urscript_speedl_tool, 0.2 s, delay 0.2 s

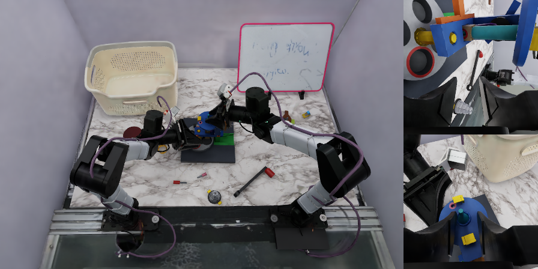R 36 752 504, -91 25 33, 34 0 94, 34. L -12 839 440, 88 37 31, 41 -91 -7, 38. Camera 940, 1 87 49, 100 -1 0

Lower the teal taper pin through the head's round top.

speedl(in_tool([0.000, 0.000, 0.000, 0.00, 0.00, 0.00]), a=5) # right
rq_move(157) # right
speedl(in_tool([0.000, 0.000, 0.000, 0.00, 0.00, 0.00]), a=5) # left
rq_move(150) # left
